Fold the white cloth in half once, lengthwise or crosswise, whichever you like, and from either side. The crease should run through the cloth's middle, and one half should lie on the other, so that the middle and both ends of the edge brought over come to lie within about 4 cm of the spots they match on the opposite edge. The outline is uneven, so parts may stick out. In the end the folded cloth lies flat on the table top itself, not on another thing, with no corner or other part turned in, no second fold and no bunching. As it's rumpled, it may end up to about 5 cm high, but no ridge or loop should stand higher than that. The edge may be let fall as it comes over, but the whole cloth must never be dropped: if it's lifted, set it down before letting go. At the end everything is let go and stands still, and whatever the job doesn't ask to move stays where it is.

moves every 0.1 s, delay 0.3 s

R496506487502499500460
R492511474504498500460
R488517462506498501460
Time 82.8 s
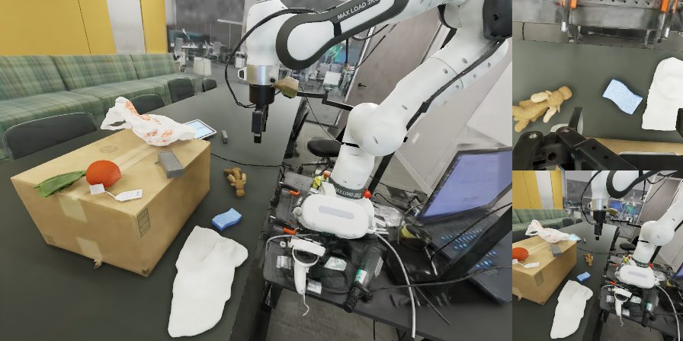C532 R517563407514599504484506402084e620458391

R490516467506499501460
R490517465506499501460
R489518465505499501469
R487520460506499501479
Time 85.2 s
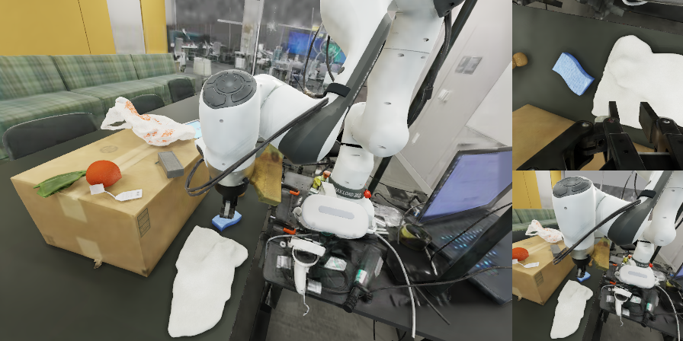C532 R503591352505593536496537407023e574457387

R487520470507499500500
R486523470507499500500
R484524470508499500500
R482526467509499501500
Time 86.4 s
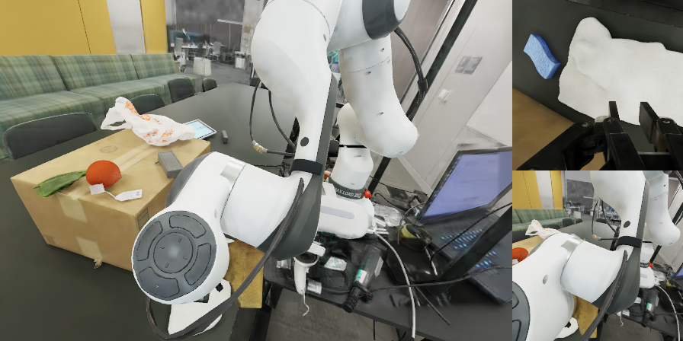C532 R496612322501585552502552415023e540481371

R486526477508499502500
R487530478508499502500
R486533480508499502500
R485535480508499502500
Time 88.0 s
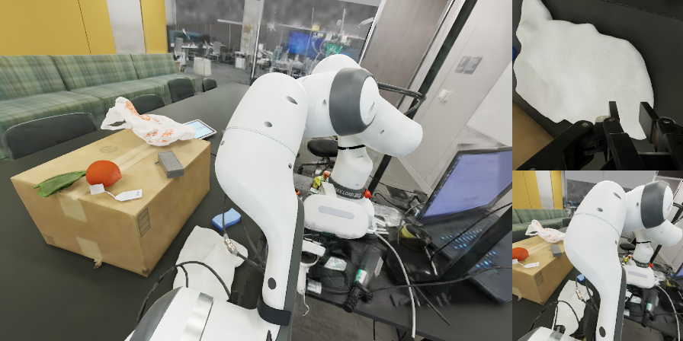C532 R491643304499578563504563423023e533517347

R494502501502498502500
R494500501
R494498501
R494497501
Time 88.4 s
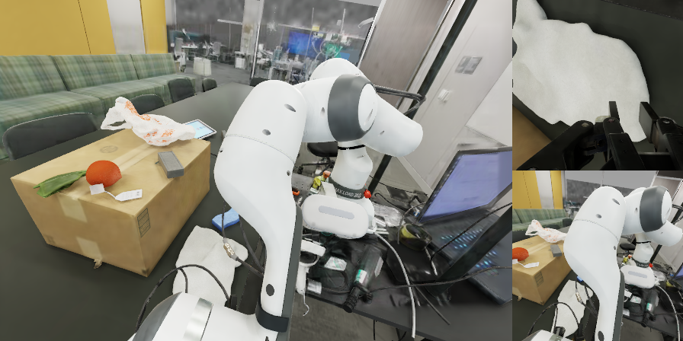C532 R491645303499577563504563423023e533520346

R494497501
R496498501
R498498502
R499499502
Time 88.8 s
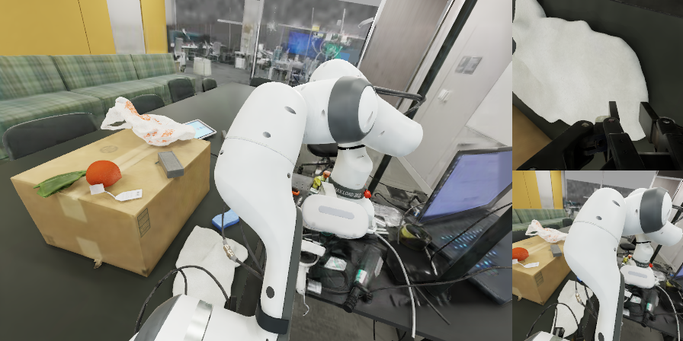C532 R490645303498577563504564423023e533520346

hold
hold
hold
hold
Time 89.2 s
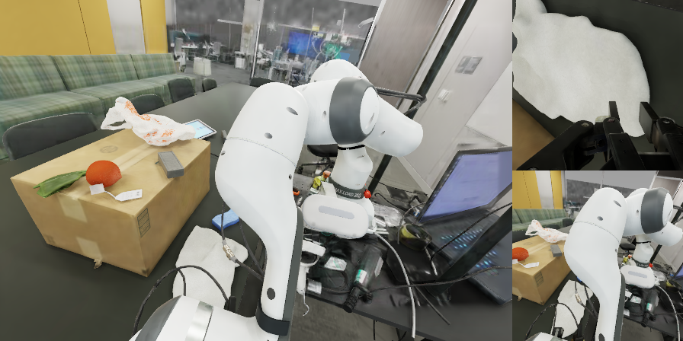C532 R489645303496577564504564423023e534520346

hold
R500508501
R499515502
R498520502
R498522501
R497520499
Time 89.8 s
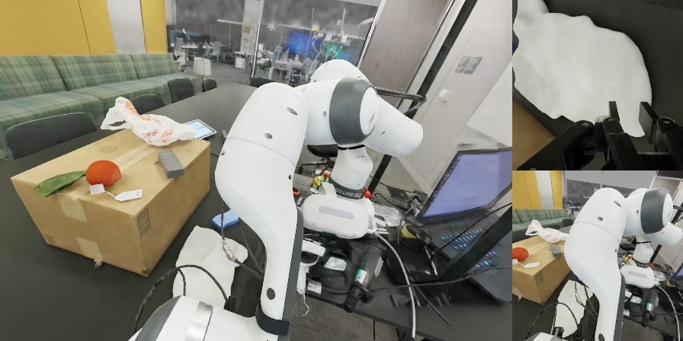C532 R489645304496576565504565424023e534521345

R497517497
R497515496
R497514495
R498513495
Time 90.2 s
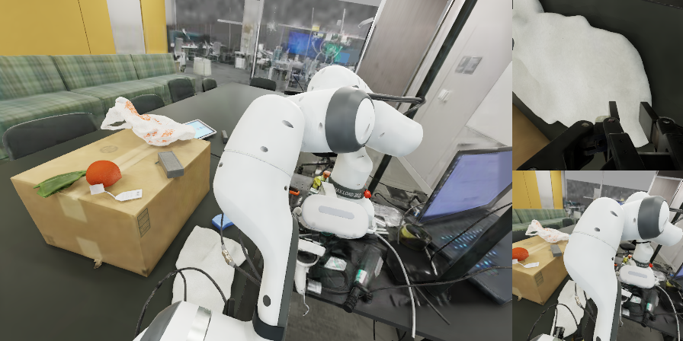C532 R489650306497575566504566425023e534524345

R498513495
R498512495
R498510496
R497508496
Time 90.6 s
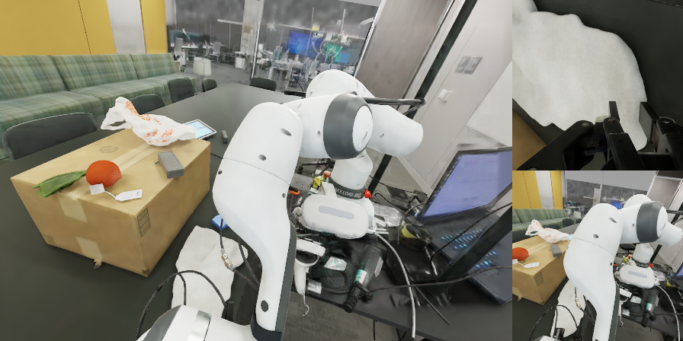C532 R489653306497575566504566425023e534527344

R497506496
R497505496
R498505496
R498505496
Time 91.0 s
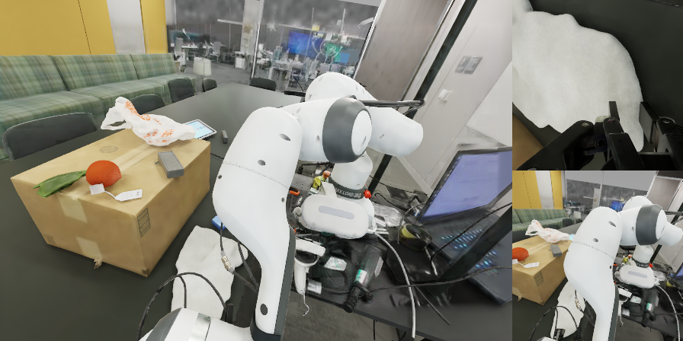C532 R489655306497575566504566425023e534528344

R499504497
R500503498
hold
hold
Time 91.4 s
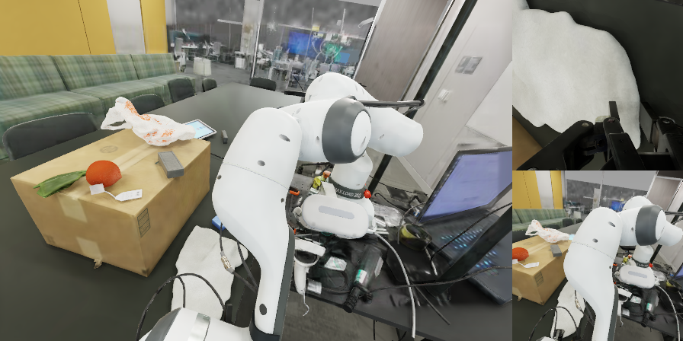C532 R488655305496576565504565424023e534529344

hold
hold
hold
hold
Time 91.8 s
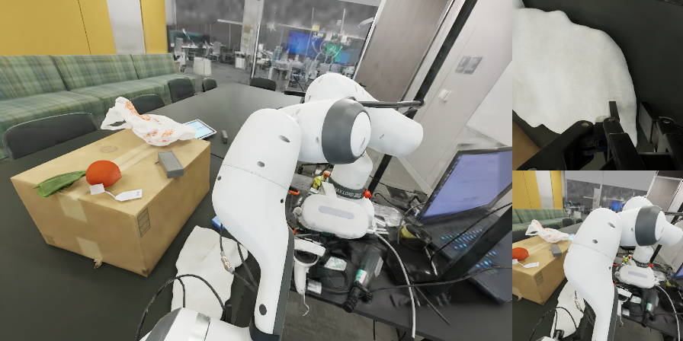C532 R488656305496576564504564424023e534529344

hold
R500499500500501500477
R500499500500501500477
R500499500500501500479
R500499500500501500488
R501499500501501499491
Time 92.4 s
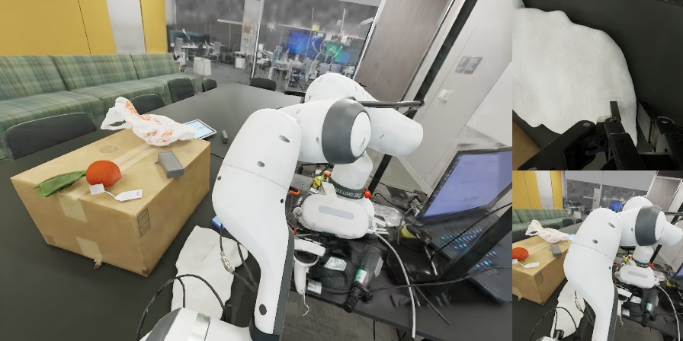C532 R488656305496576564504564424021e534529344

R501499500501501499491
R501499501501500499491
R502500501
R502500501
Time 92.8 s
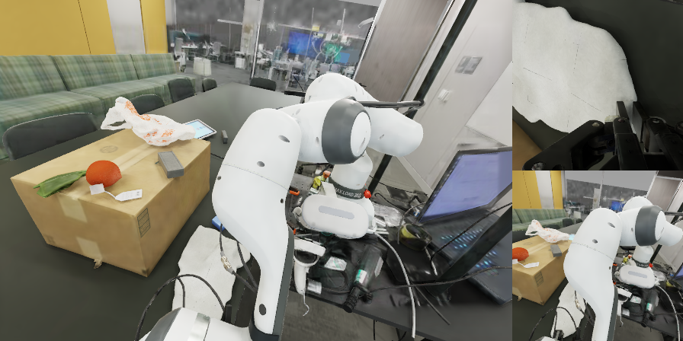C532 R488656304496577564504564424008e534529344

R502499501
hold
hold
hold
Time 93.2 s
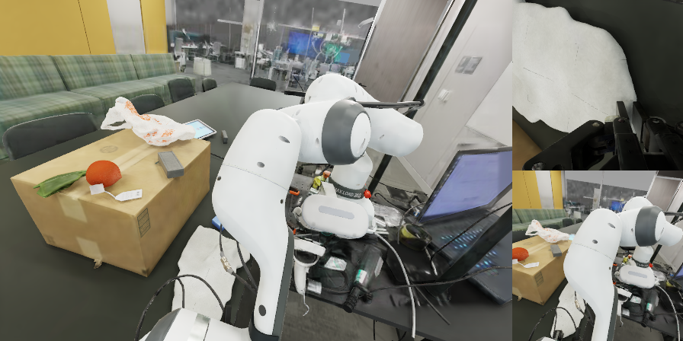C532 R488656304496576564504565424008e534529344

hold
hold
R500487501491501501491
R500473502483502503491
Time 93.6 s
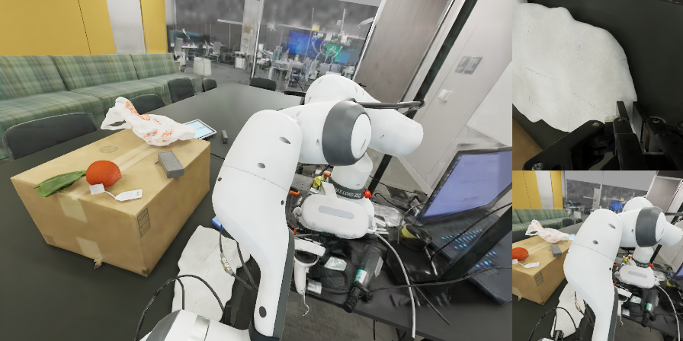C532 R488656305496576565505565424008e534529344

R500458510476503504491
R504444521473504504491
R510437533472504505491
R517437540472503506491
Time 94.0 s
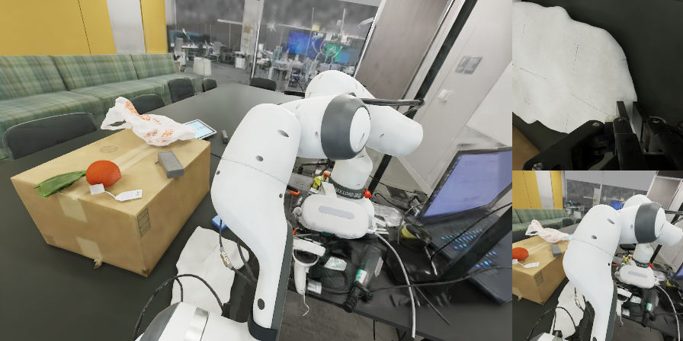C532 R487655303496581559504559419008e533524347

R523440545472502506491
R527442547473502506491
R529444549473502507491
R529446550473502507491
